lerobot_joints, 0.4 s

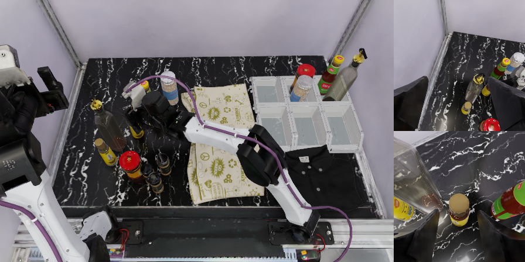R joints 57 130 107 1 0 0, 356 242 156, 51 78 -37, 84 -55 0, 56. L joints 25 57 100 -55 13 3, 230 380 462, 96 21 -20, 22 -98 1, 86. Camera -177 6 953, 51 2 -86, 0 -100 -2
{"right_j1.pos": 56.9, "right_j2.pos": 129.9, "right_j3.pos": 107.3, "right_j4.pos": 0.7, "right_j5.pos": 0.0, "right_j6.pos": -0.3, "right_grip.pos": 65, "left_j1.pos": 25.0, "left_j2.pos": 56.6, "left_j3.pos": 100.1, "left_j4.pos": -55.4, "left_j5.pos": 13.3, "left_j6.pos": 2.7, "left_grip.pos": 100}

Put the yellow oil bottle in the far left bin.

{"right_j1.pos": 57.0, "right_j2.pos": 136.0, "right_j3.pos": 113.0, "right_j4.pos": 2.1, "right_j5.pos": 0.2, "right_j6.pos": -0.1, "right_grip.pos": 64, "left_j1.pos": 25.0, "left_j2.pos": 56.6, "left_j3.pos": 100.1, "left_j4.pos": -55.4, "left_j5.pos": 13.3, "left_j6.pos": 2.7, "left_grip.pos": 100}
